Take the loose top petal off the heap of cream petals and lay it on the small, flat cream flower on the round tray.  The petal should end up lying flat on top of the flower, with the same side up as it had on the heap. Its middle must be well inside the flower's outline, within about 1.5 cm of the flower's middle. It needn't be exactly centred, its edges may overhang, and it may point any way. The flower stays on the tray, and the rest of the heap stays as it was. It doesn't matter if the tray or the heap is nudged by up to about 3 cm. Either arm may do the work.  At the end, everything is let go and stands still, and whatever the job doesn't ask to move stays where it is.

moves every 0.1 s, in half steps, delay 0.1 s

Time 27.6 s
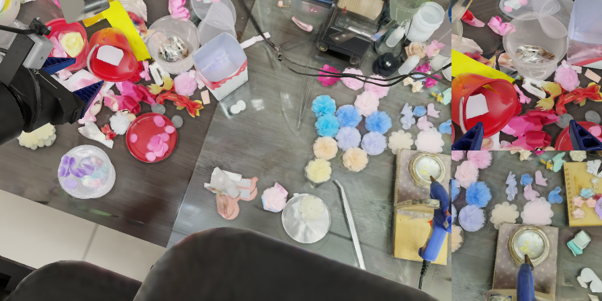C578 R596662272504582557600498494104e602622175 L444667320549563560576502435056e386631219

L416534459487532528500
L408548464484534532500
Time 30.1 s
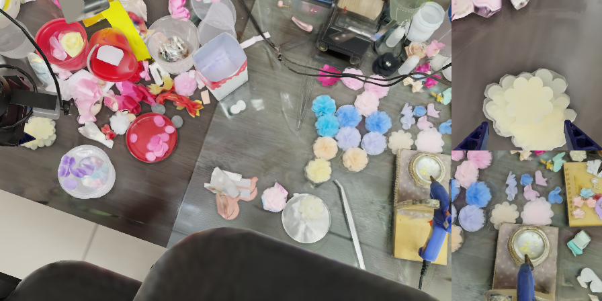C578 R596662272504582557600498494104e602622175 L407710309513599500495500400052e377601260

L499528498
L499522498e505508509
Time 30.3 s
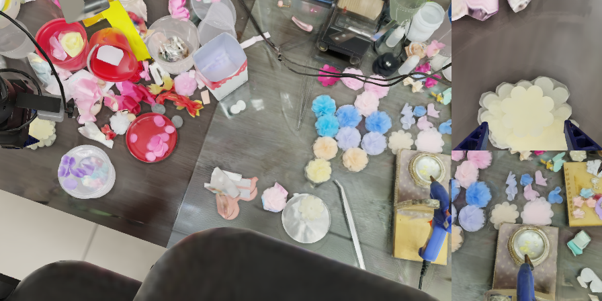C578 R596662272504582557600498494104e602622175 L407714309513599500496500400052e378604260

L500514500e504500511
L498508501
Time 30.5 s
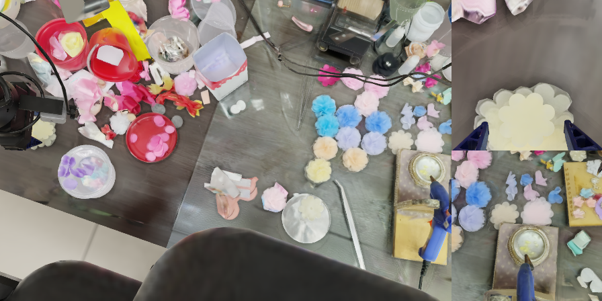C578 R596662272504582557600498494104e602622175 L407716308513599500496500400052e378605261

L498504501
hold
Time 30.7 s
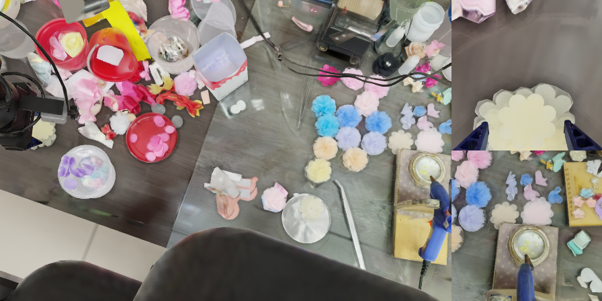C578 R596662272504582557600498494104e602622175 L407717309513599500496500400052e379605261

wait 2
L498502501
L498504501
L500502500500498500476
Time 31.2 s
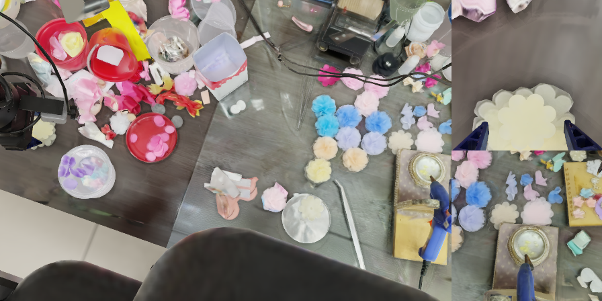C578 R596662272504582557600498494104e602622175 L407717309513599500496500400052e379605261

L499502498500498500476
L499502496500500500485
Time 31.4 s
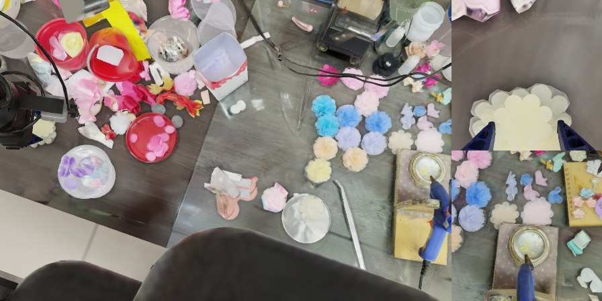C578 R596662272504582557600498494104e602622175 L407717309513599500497501400040e379606261

L500502496498500501493
L500502496498500501493
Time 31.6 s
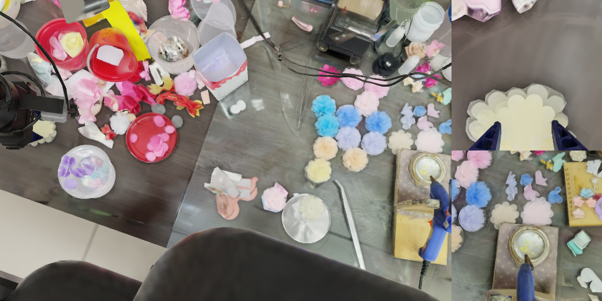C578 R596662272504582557600498494104e602622175 L407717309513599501497501400036e379606261

L499502496498500501493
L499490496
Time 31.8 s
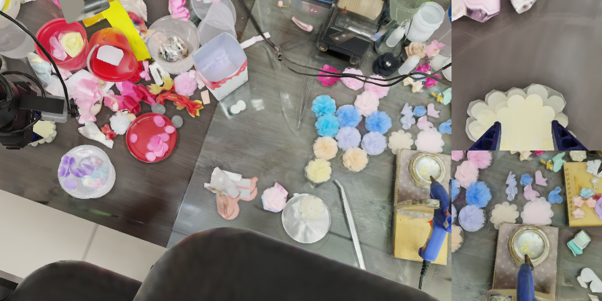C578 R596662272504582557600498494104e602622175 L407717309513599500497501400036e379606261

L499478498
L504454500500506500490
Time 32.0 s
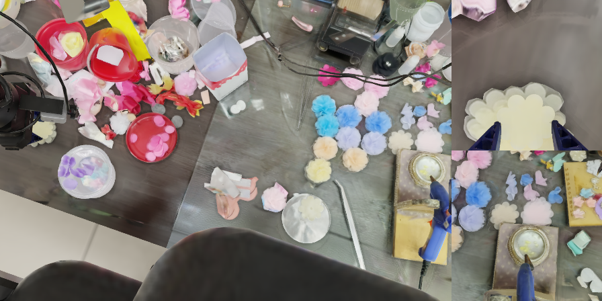C578 R596662272504582557600498494104e602622175 L407716308513599499497500400036e378604261

L509436501502512499490
L529420493502520499504e499416513
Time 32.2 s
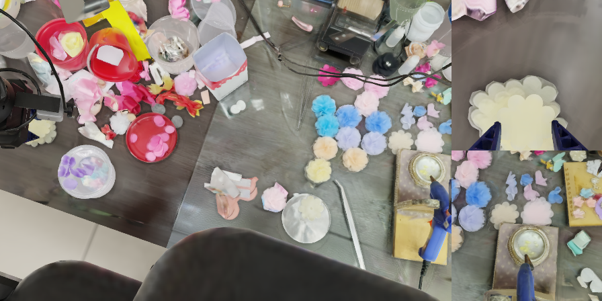C578 R596662272504582557600498494104e602622175 L407711308513599499495500400036e378599262

L551410487500524500500
L583418477500528500490
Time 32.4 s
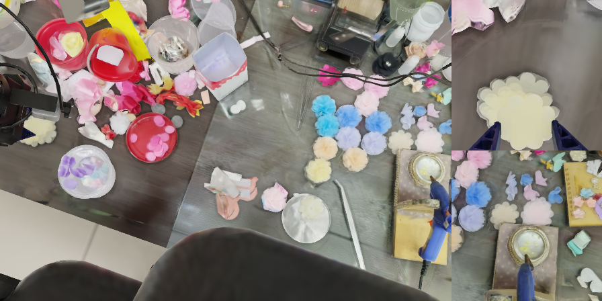C578 R596662272504582557600498494104e602622175 L411702307513599498488500401036e378591263

L605428473502530499490
L622446467502528499504
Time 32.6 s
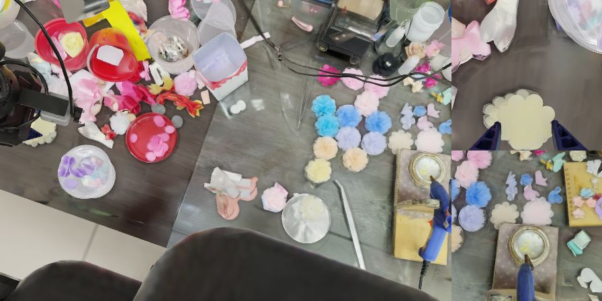C578 R596662272504582557600498494104e602622175 L420695304512599497479499402036e379586265

L627460467502526499500
L634476465501520497490
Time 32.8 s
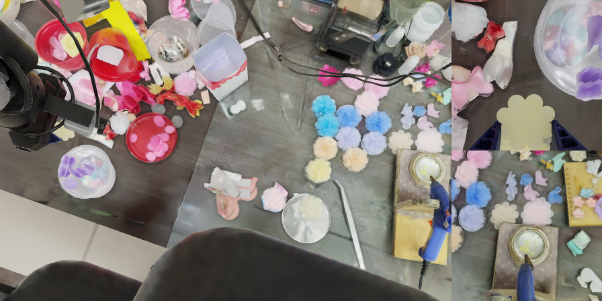C578 R596662272504582557600498494104e602622175 L432690300511599496470499405036e380590267

L633484467501512497490
L634492465500508496504
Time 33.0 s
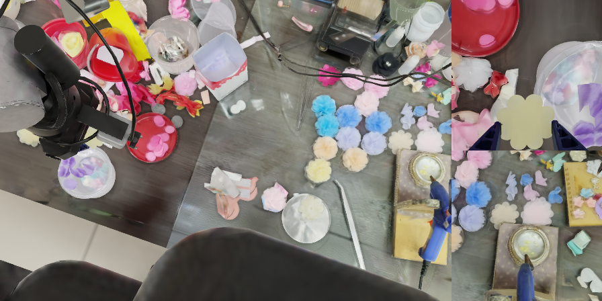C578 R596662272504582557600498494104e602622175 L445688296511599495465499406036e384601271

L630498466502504495500
L630506464500504496490e598590551
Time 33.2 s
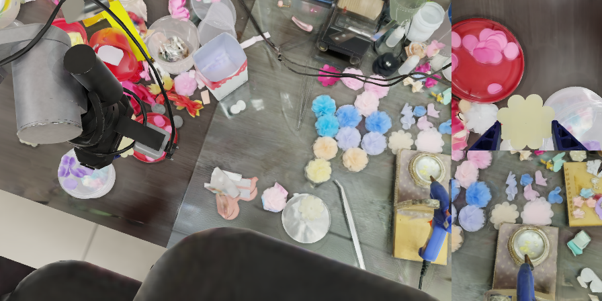C578 R596662272504582557600498494104e602622175 L459688292513599495464500407036e391612277

L628512465498504494490e607576547
L625518468500502494504
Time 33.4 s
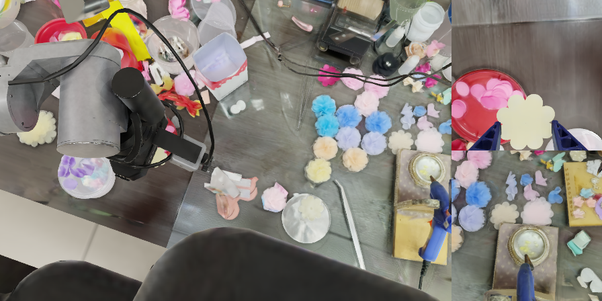C578 R596662272504582557600498494104e602622175 L473690288515599494463500407036e402622282

L623522469500502494500
L621526465498502494490
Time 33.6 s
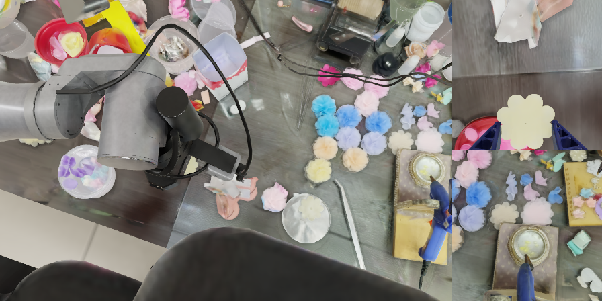C578 R596662272504582557600498494104e602622175 L486692284517598494463500407036e413628285

L620528468498500494490e607526517
L618532468498500494504e604518510
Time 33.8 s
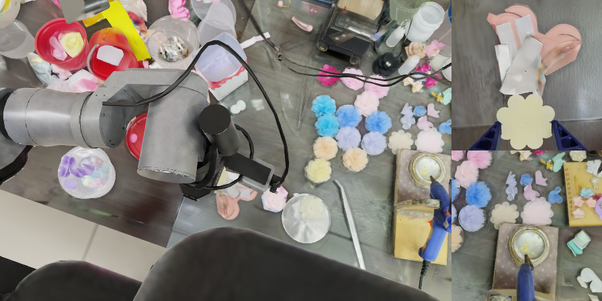C578 R596662272504582557600498494104e602622175 L499695280520598492463500407036e425633286

L618536473500500494500
L609538472498500494490
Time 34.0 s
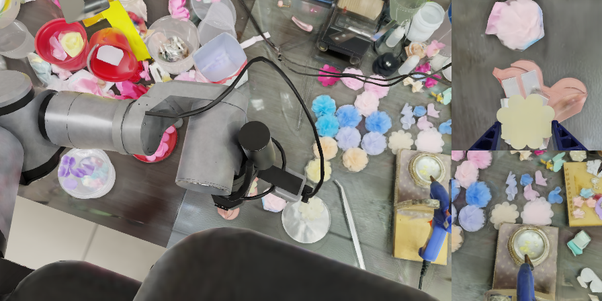C578 R596662272504582557600498494104e602622175 L512698276522597491463500407036e435635287

L599538473499500496490
L579534483499500496504
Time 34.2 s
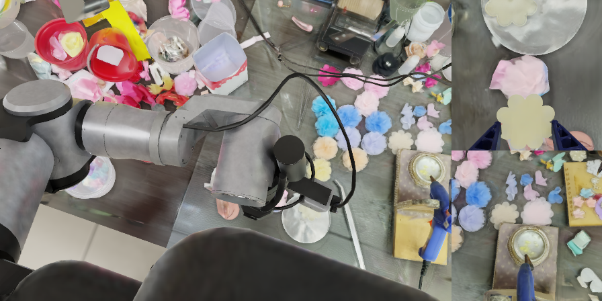C578 R596662272504582557600498494104e602622175 L523702273524596490462500407036e445638285

L563528487
L543520495500498500490
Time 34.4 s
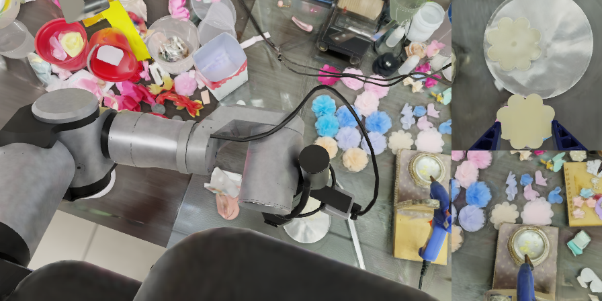C578 R596662272504582557600498494104e602622175 L531706270526596489462500407036e452639283

L528512496
L512506504502500499504
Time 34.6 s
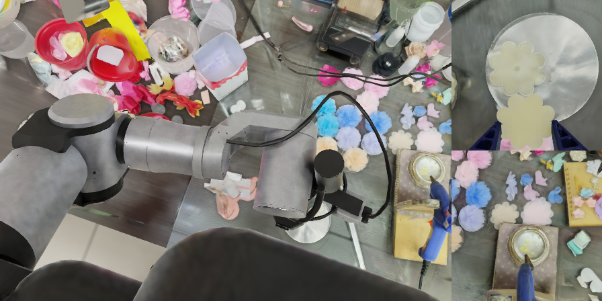C578 R596662272504582557600498494104e602622175 L535708269526596489463499407036e455640281

L506500504e503492507
L502498506502500499490e501492508
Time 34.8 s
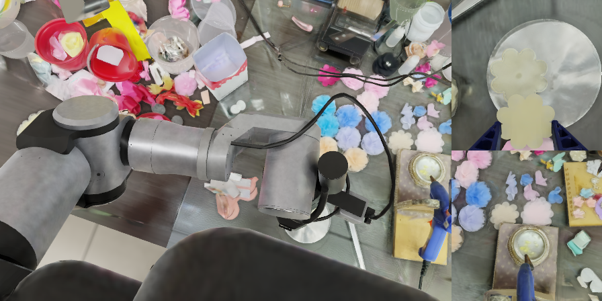C578 R596662272504582557600498494104e602622175 L536708269526596489462500407036e456640281

L500498506
L500498506500498500504
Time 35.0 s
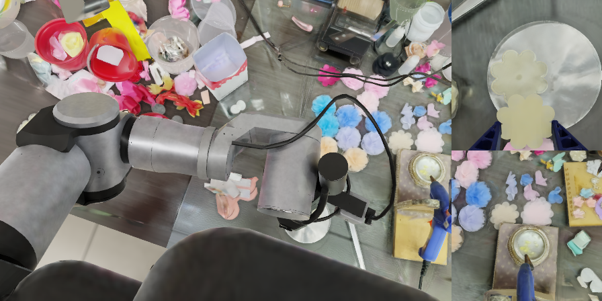C578 R596662272504582557600498494104e602622175 L537708269526596489462500407036e456639282

L500498504
L500498504500500500490
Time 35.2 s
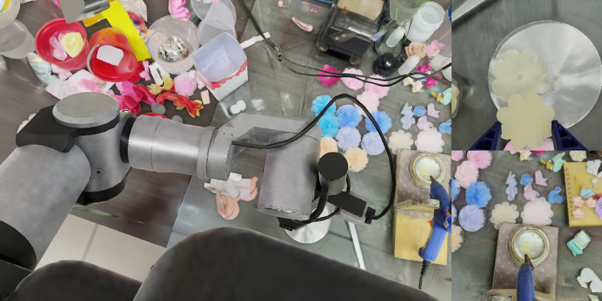C578 R596662272504582557600498494104e602622175 L537708269526596489462500407036e456639282

hold
L501500502500500500504
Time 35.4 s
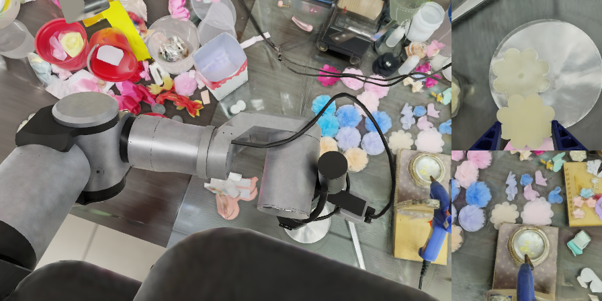C578 R596662272504582557600498494104e602622175 L537708269526596489462500407036e456639282

hold
L500500500500500500490
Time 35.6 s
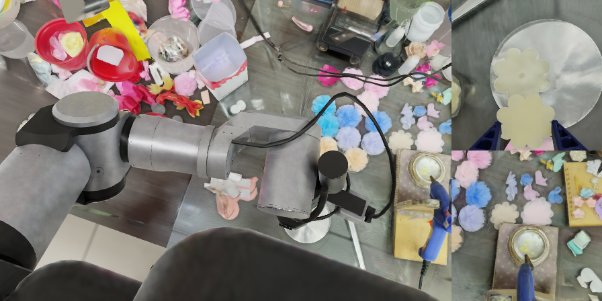C578 R596662272504582557600498494104e602622175 L537708269526596489462500407036e456639282

hold
L510506498501500502504
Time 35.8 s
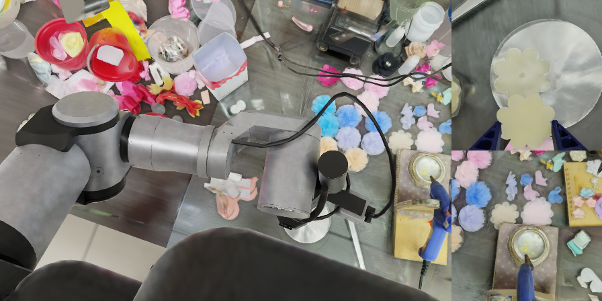C578 R596662272504582557600498494104e602622175 L537708269526596489462500407036e457639282

L518510496
L524520491502500506490
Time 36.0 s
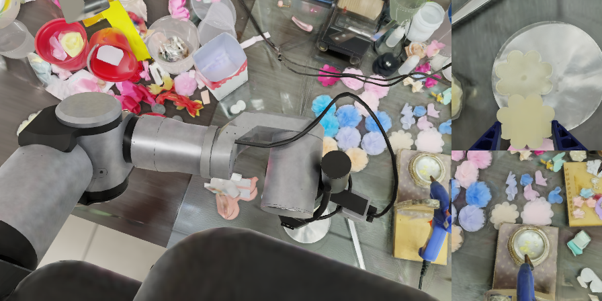C578 R596662272504582557600498494104e602622175 L538709269526596490463500407036e458639281

L524530491504500509490
L519530493504500509504e543486495
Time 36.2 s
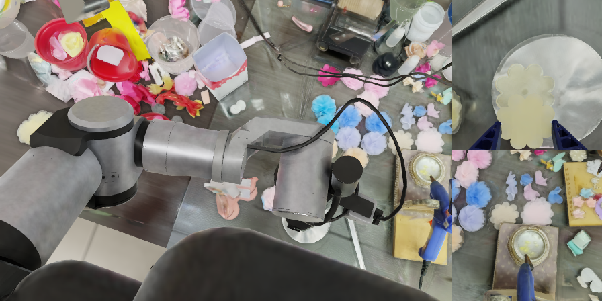C578 R596662272504582557600498494104e602622175 L540711268524597490463500407036e462638280

L508528499505500507500e532484501
L503520503504502505490
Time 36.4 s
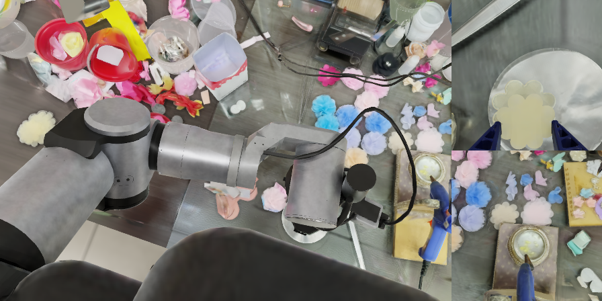C578 R596662272504582557600498494104e602622175 L542714268521597492463500407036e466637279

L501512497
L501506497500500500504
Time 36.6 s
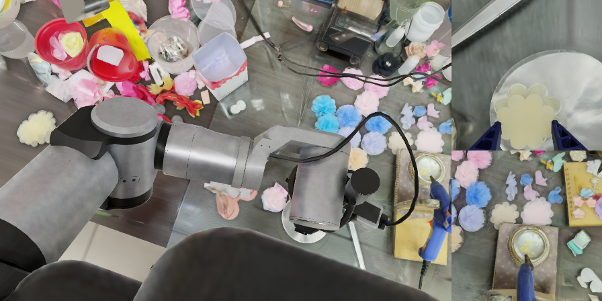C578 R596662272504582557600498494104e602622175 L542716268519598492463500407036e468637279

hold
L499502498500500500490
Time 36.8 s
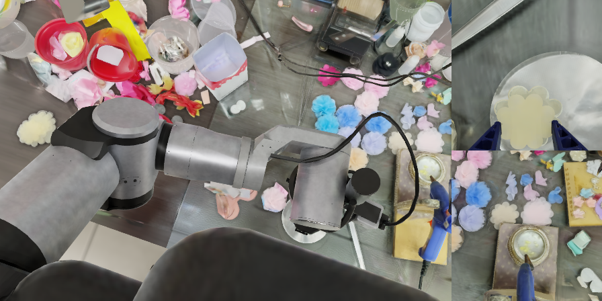C578 R596662272504582557600498494104e602622175 L543716268519598492463500407036e468637279

hold
L499502496500500500504
